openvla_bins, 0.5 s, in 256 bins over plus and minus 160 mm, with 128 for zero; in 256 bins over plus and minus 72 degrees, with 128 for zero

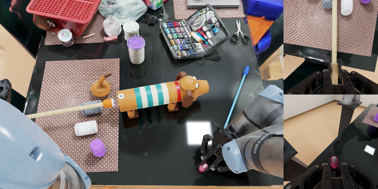R 198 230 825, -54 73 42, -62 -68 39, 21. L -426 81 845, 16 45 88, 18 86 -47, 21. Camera 854, -2 -48 -88

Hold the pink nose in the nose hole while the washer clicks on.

127 122 117 133 135 127 1 128 128 128 128 128 128 0
